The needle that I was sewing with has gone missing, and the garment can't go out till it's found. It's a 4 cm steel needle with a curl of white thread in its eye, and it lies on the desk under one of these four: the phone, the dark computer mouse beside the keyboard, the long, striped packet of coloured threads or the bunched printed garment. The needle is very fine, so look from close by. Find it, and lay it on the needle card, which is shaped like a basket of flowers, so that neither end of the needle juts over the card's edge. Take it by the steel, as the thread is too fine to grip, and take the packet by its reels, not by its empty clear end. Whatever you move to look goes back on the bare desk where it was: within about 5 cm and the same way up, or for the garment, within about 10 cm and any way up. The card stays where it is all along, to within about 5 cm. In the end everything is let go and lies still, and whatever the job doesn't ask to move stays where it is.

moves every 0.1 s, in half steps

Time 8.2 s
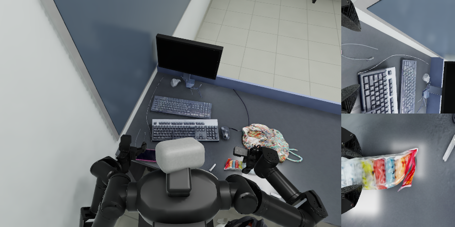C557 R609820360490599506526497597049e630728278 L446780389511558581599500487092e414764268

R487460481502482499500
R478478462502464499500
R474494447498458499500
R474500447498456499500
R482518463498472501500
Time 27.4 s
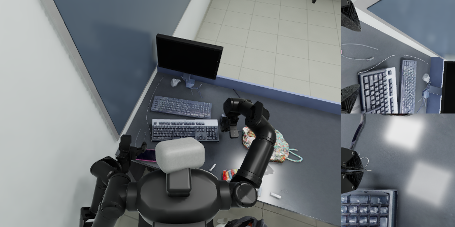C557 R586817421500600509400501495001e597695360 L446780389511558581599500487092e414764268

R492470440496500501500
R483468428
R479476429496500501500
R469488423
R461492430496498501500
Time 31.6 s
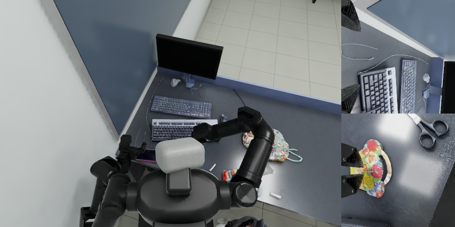C557 R533819383500600508400501495011e593695362 L446780389511558581599500487092e414764268

R547442562508508500510
R566462586511512501510
R582476598512514499515
R584480598512514499511
R583486596510514499514
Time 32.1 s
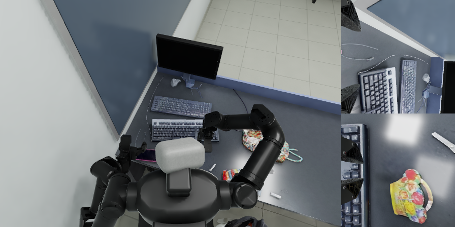C557 R550811404502599516400501504028e601690357 L446780389511558581599500487092e414764268

R585488595510514499510
R584490598512514499514
R585490595512514499510
R587492593510512499515
R586494591510512499510
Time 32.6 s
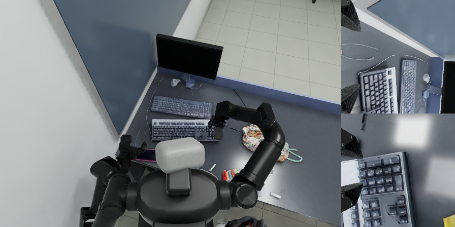C557 R571809428504597525401500515047e601692357 L446780389511558581599500487092e414764268

R585494593512514497514
R584494592510514497510
R584494592510512499515
R587492593512514499511
R553496552506510498507
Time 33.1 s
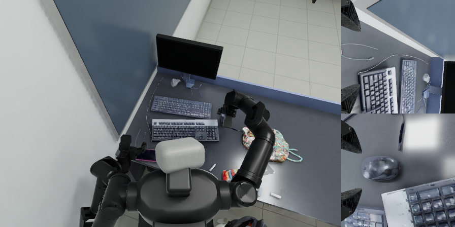C557 R591807450508594533403500525066e594699362 L446780389511558581599500487092e414764268

R519500518
hold
hold
hold
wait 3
R498530492500496500500
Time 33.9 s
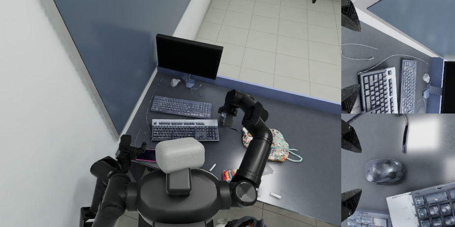C557 R592808451508594533403500526067e592701362 L446780389511558581599500487092e414764268

R494560485500494500500
R495566483
R495554489
R502544499
R502544499
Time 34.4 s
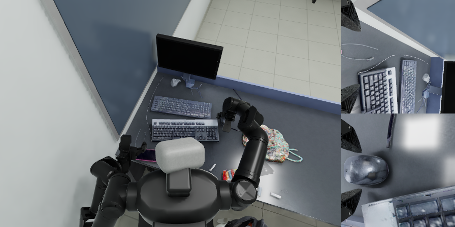C557 R591822449507594533403499524067e590708363 L446780389511558581599500487092e414764268

R502526499501500498472
R502510499501500498472
R502502499500500500479
R503500497498498501483
R501500498500500500483
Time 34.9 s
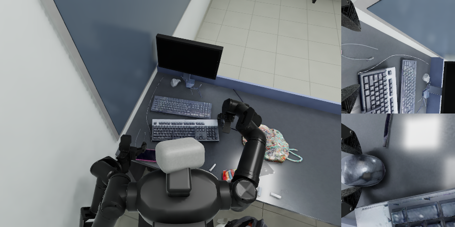C557 R592824449508594534403500523057e589711363 L446780389511558581599500487092e414764268

R502502499499500498483
hold
hold
hold
hold
R499476496
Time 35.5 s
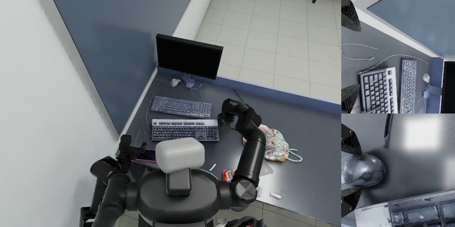C557 R592823449508594533403500523057e590710362 L446780389511558581599500487092e414764268

R500450492
R500454463501492502490
R498472438502484501490
R500490413500482500490
R497492410501482502490
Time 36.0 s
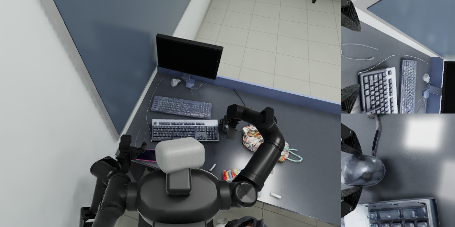C557 R592818434505594533401501512057e606698355 L446780389511558581599500487092e414764268

R499492411501482502490
R500492413502482499490
R497510443502488499490
R499528471
R500528492
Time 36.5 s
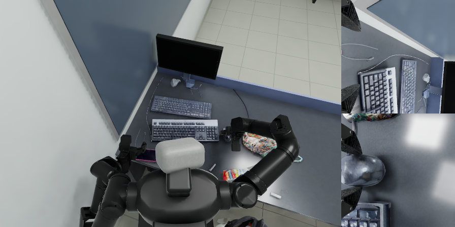C557 R592821418501594534400500502057e617696345 L446780389511558581599500487092e414764268

R503528495
R501512504500500500514
R502502506502500499511
R501498504502500499508
R501498504
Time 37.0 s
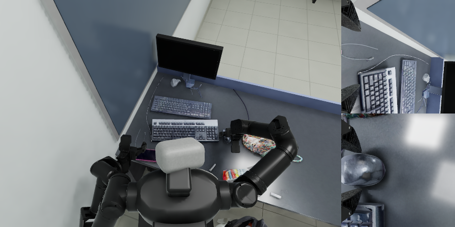C557 R592824417501594534400500502067e616697346 L446780389511558581599500487092e414764268

R503498505
R503498505
R503498503
hold
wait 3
R501468502
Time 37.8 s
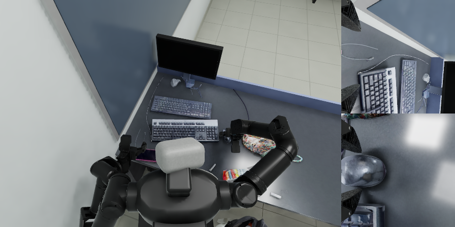C557 R592823418501594534400501502067e617697345 L446780389511558581599500487092e414764268

R501436502
R495420495
R492422486
R487426468
R485428458
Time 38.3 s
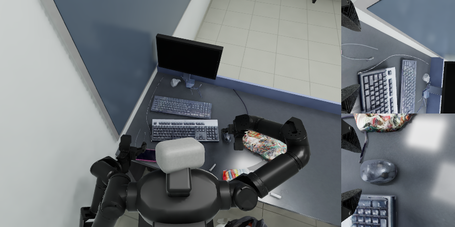C557 R592805413502594534400501502067e623689337 L446780389511558581599500487092e414764268

R488456472
R492484494
hold
R499502496
R499502496
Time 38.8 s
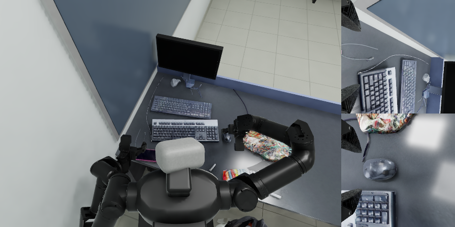C557 R590801411501594535400500502067e625688333 L446780389511558581599500487092e414764268

R499502496
hold
hold
hold
hold
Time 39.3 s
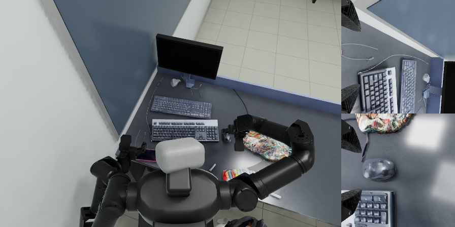C557 R590801411501594535400500502067e625688333 L446780389511558581599500487092e414764268

hold
hold
hold
hold
hold
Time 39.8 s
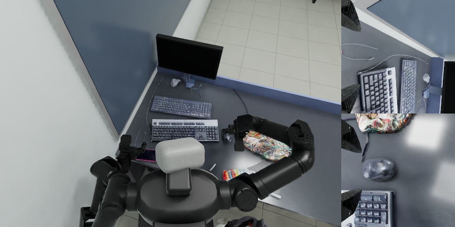C557 R590801411501594535400500502067e625688333 L446780389511558581599500487092e414764268

done
